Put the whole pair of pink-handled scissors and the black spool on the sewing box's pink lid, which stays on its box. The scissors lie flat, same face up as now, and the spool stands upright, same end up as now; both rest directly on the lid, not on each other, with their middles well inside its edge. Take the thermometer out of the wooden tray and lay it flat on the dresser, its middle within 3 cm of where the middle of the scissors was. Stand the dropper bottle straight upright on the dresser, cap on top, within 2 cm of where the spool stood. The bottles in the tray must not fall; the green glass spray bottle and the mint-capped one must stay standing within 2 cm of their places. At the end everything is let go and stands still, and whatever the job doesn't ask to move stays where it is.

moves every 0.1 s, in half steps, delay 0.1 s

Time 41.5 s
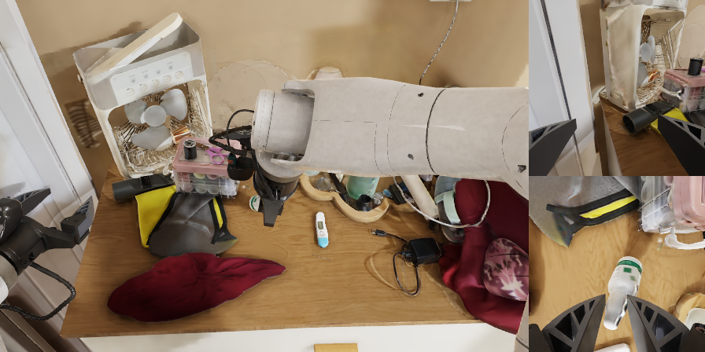C550 R505653360493598520506480598021e560556299 L417643357521528594597501478090e435668238

R511488502491474476490
R512488500489474475490e434486494
R509488501490474473490e435492497
R511490504490474473490
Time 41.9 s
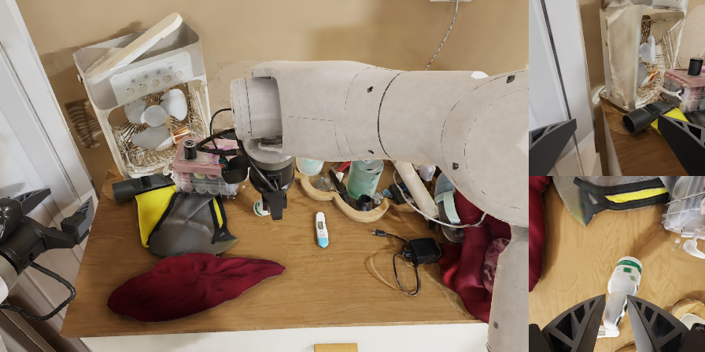C550 R507651359508599512483490598021e548553299 L417643357521528594597501478090e435668238

R508492502489474475490
R506494506489476475490
R502496508489474475490
R500498512489474475490
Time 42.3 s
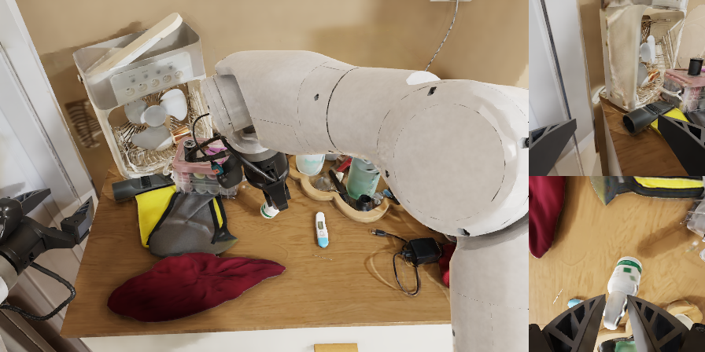C550 R508649360522597506466502594021e538555299 L417643357521528594597501478090e435668238

R499500513489474475490
R497500517489474475490
R497500514489474475490
R495502513491476476490
